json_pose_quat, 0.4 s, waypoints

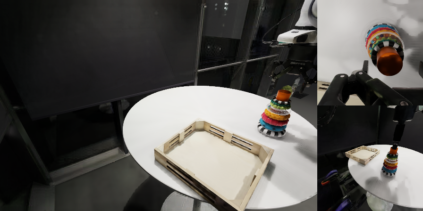R 516 -139 203, 2 0 -100, -93 -38 -2, 78. Camera 283 556 444, 77 -42 -47, -50 -87 -4
{"arm": {"position": [0.516, -0.139, 0.203], "rotation": [0.006, -0.830, 0.558, -0.008], "gripper": 0.078}}

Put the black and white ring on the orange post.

{"arm": {"position": [0.472, -0.127, 0.276], "rotation": [0.005, -0.829, 0.559, 0.000], "gripper": 0.079}}
